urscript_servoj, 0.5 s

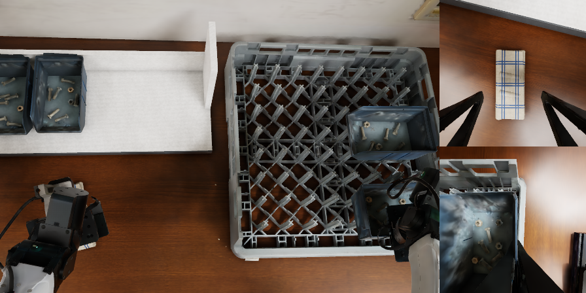R joints -30 86 63 -54 19 57, 238 -451 143, 3 -39 -92, -100 -1 -3, 3. L joints -12 83 38 -22 -13 -25, 297 218 60, 42 12 -90, 27 -96 0, 91. Camera 150 9 953, 32 -11 -94, -4 -99 10
servoj([-0.5320, 1.5073, 1.0993, -0.9394, 0.3318, 0.9950]) # right
rq_move(247) # right
servoj([-0.2116, 1.4425, 0.6601, -0.3818, -0.2236, -0.4450]) # left
rq_move(2) # left

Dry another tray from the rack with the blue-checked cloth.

servoj([-0.4724, 1.4186, 1.3690, -1.2042, 0.2863, 0.8783]) # right
rq_move(255) # right
servoj([-0.1692, 1.6072, 0.6065, -0.1826, -0.1902, -0.3886]) # left
rq_move(1) # left
